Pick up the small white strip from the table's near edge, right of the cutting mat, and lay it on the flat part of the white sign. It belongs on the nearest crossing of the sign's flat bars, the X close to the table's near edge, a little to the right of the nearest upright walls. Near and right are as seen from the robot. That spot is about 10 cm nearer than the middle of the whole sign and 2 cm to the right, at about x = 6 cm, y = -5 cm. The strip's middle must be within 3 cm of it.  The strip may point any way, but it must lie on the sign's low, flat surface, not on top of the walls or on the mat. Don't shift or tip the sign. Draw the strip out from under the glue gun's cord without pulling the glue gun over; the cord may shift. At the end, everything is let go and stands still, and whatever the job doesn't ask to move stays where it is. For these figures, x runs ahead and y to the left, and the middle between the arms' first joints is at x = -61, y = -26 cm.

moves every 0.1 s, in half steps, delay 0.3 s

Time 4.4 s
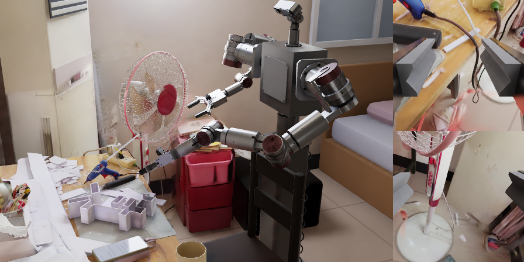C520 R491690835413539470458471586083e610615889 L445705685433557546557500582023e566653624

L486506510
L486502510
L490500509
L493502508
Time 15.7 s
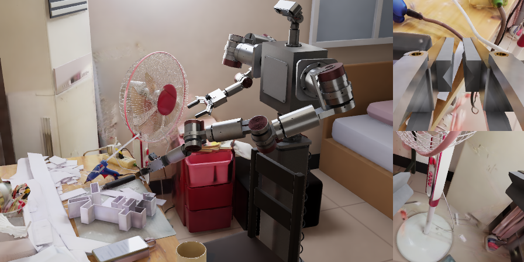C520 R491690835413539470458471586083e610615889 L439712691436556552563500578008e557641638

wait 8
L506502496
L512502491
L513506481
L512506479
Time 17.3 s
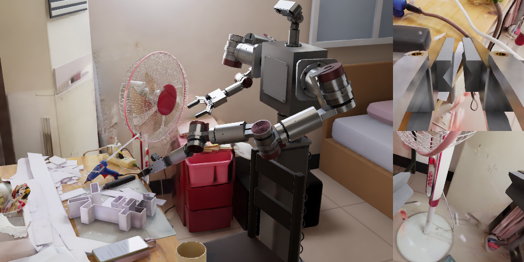C520 R491690835413539470458471586083e610615889 L442711689436556553563499578008e559643629

L500468458497488501500
L503466439497482503500
L504478442494486504500
L500484458492492504500
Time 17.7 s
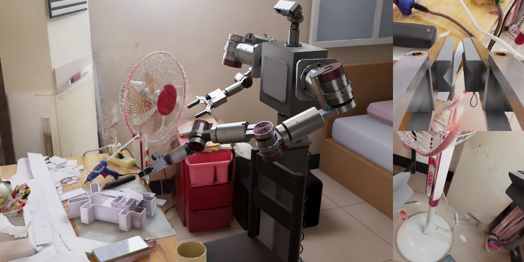C520 R491690835413539470458471586083e610615889 L443707686435557550559496581008e560641623

L501486468495492502500
L502486471497490501500
L504490472497490501500
L503490474497490501500
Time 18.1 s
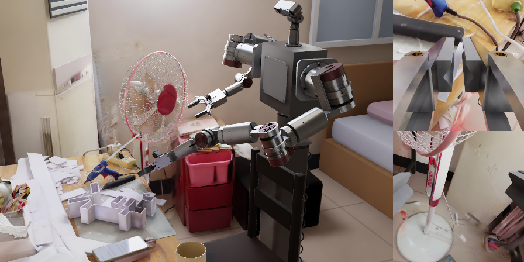C520 R491690835413539470458471586083e610615889 L443703676429557541550499587007e563639612

L502494482
L503496480500494500500
L500500500500500500500
L500500500500500500500
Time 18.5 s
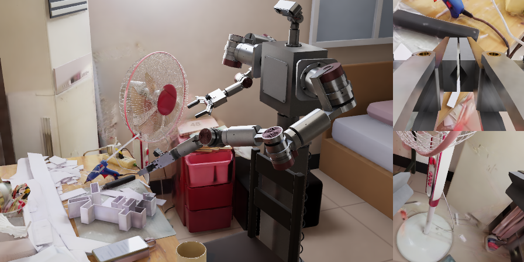C520 R491690835413539470458471586083e610615889 L444701672427557537545500589002e565641610

L499496496
hold
hold
hold
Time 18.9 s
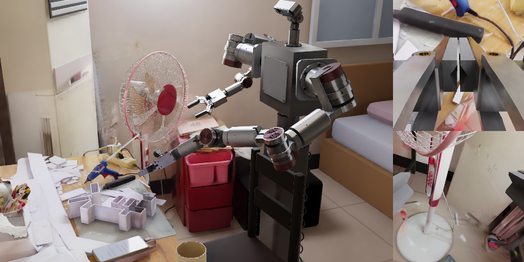C520 R491690835413539470458471586083e610615889 L444700671426557536544499590002e566642609

L501504503500506500533
L502508507500512500533
L501504504502510501522
L499502504502508501505
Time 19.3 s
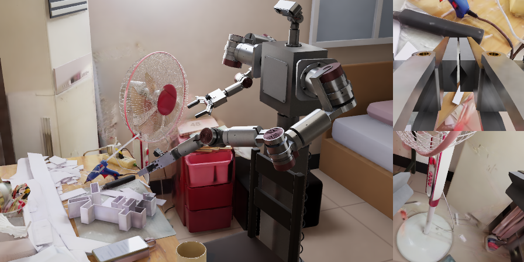C520 R491690835413539470458471586083e610615889 L444701672427557538546500589012e566641609

L499504502501508498500
L499502504501508498500
hold
L499500504503504499500
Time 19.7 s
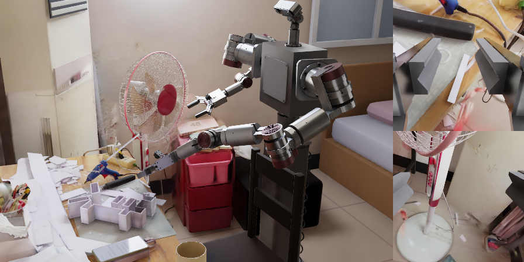C520 R491690835413539470458471586083e610615889 L445703673431557543553500585034e564637609

L501504503500508500500
L502502505504504499500
L502502507503504499500
L502504505501506498500
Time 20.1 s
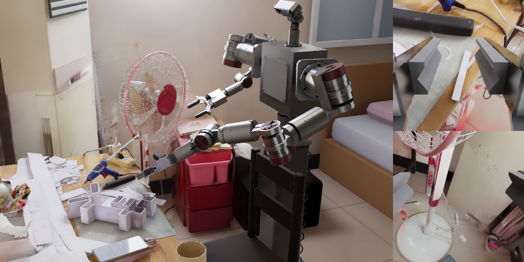C520 R491690835413539470458471586083e610615889 L444703672433557547558501582034e562635610

L500502506
L502504507503504499500
L502504505502508501500
L502504507503506499500
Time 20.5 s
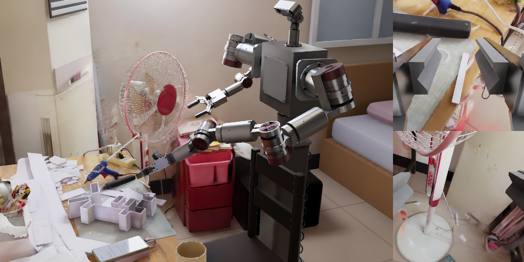C520 R491690835413539470458471586083e610615889 L445704673435557549561501579034e562637612

L502504507503504497500
L502504507501506498500
L502502507
L501500504
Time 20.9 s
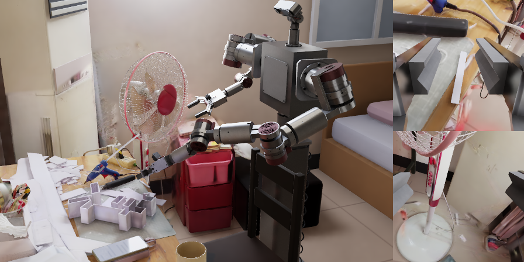C520 R491690835413539470458471586083e610615889 L445705673437557552564501577034e562638614

hold
hold
hold
hold
